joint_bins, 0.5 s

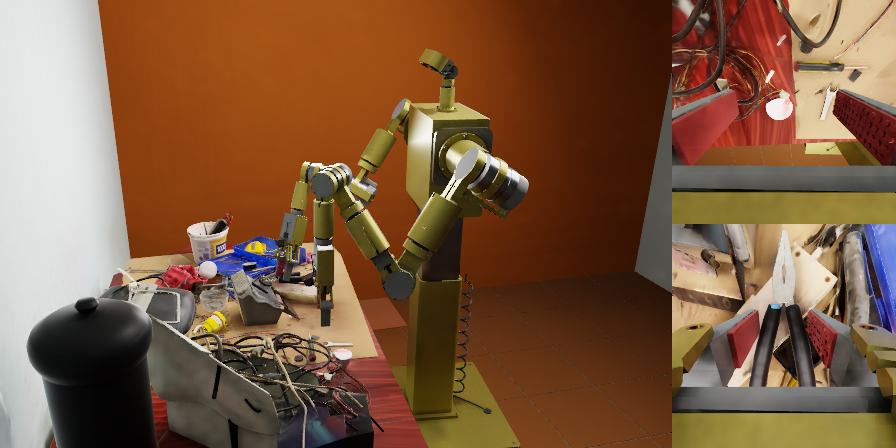R joints -57 101 -151 85 19 -85 -138, 507 -12 59, 26 33 -91, 45 -87 -19, 46. L joints -122 -83 108 -116 -24 143 -33, 413 434 145, 1 0 -100, 2 -100 0, 83. Camera 526 1773 884, -10 -93 -34, -99 11 0

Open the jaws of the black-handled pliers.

130 129 128 130 129 124 129 0 128 128 128 128 128 128 128 255
